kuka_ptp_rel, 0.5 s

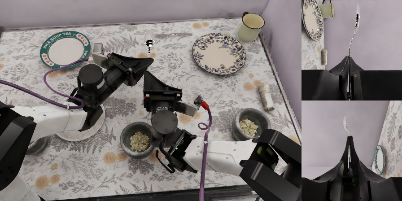R joints 55 102 43 59 55 90, 357 0 197, 100 0 1, 1 0 -100, 25. L joints -29 104 49 56 9 -90, 416 7 200, 79 -61 1, -1 0 100, 2. Camera -11 -11 746, 47 1 -88, 2 -100 0

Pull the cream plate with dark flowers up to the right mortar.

R: PTP_REL {A1 -2.87, A2 -5.53, A3 -5.05, A4 -3.71, A5 -3.07, A6 -8.49}
R: GRIP(26.0)
L: PTP_REL {A1 2.40, A2 -3.85, A3 2.48, A4 -13.66, A5 9.45, A6 -2.17}
L: GRIP(0.0)
